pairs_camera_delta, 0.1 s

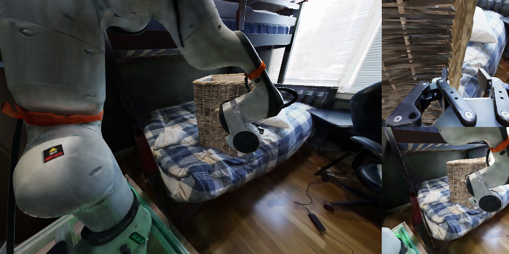R 310 0 629, 45 -14 88, 89 13 -43, 52. Camera 550, -9 -88 -46

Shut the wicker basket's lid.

position x=+30 y=+3 z=+5 rotation rx=-2.4 ry=+1.6 rz=-2.5 grip=+1
